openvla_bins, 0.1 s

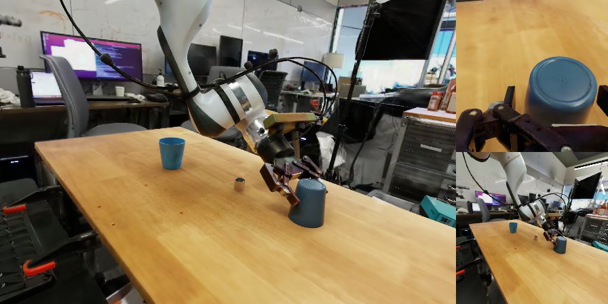R 177 101 545, 46 73 -51, -82 12 -56, 87. Camera 298, 8 -95 -31

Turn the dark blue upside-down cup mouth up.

128 128 128 128 128 128 139
